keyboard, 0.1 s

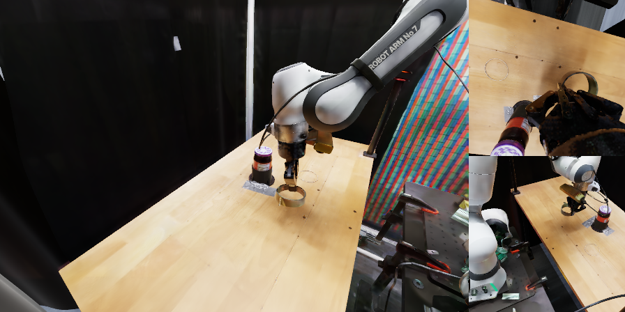R 177 393 457, 15 98 -10, -39 -3 -92, 3. Camera 486, -1 52 86, 100 1 0

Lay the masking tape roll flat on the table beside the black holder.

> a11 f1 w2 i1 x3
